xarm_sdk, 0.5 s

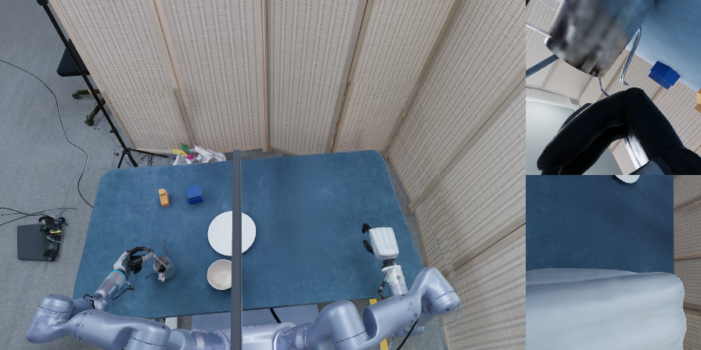R 333 -406 233, 46 47 -75, 83 8 56, 24, tips -13 100 106, -31 123 131, -29 79 78, -42 81 65, -57 77 56. L 371 391 105, 59 -81 -4, 66 51 -56, 35, tips 12 90 116, 30 122 143, 31 72 91, 42 74 73, 59 72 66. Camera -94 -32 1301, 55 -2 -83, -6 -100 -1
right.set_servo_cartesian([332.7, -405.9, 232.6, 143.6, -20.4, 110.1])
right.set_gripper_position(202)
right.move_thumb(-13.2, 100.3, 105.7)
right.move_index(-31.1, 123.0, 130.9)
right.move_middle(-29.1, 78.7, 77.9)
right.move_ring(-42.4, 81.2, 65.2)
right.move_little(-56.7, 76.9, 56.4)
left.set_servo_cartesian([371.1, 390.6, 105.1, -94.2, 56.0, -147.2])
left.set_gripper_position(288)
left.move_thumb(12.1, 90.1, 116.5)
left.move_index(30.2, 121.6, 143.2)
left.move_middle(31.2, 71.9, 91.0)
left.move_ring(42.0, 73.7, 72.6)
left.move_little(58.9, 72.4, 65.5)

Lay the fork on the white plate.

right.set_servo_cartesian([332.6, -405.8, 232.3, 143.6, -20.5, 110.1])
right.set_gripper_position(255)
right.move_index(-31.0, 122.9, 130.9)
left.set_servo_cartesian([371.5, 388.9, 105.0, -93.9, 56.0, -146.9])
left.set_gripper_position(0)
left.move_thumb(8.7, 96.7, 102.9)
left.move_index(29.0, 105.7, 137.5)
